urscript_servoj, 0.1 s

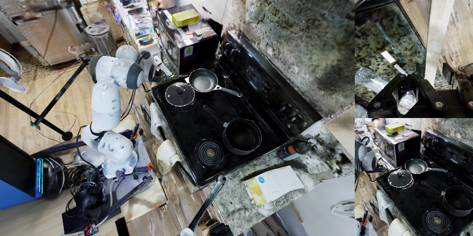R joints 39 31 11 -119 -9 169 -1, 420 518 13, 18 28 -94, -85 53 0, 44. Camera 178 -382 1045, 21 41 -89, 90 -45 0
servoj([0.6729, 0.5329, 0.1957, -2.0799, -0.1562, 2.9431, -0.0154])
rq_move(127)

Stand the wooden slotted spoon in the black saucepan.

servoj([0.6727, 0.5270, 0.1951, -2.0902, -0.1556, 2.9481, -0.0153])
rq_move(244)
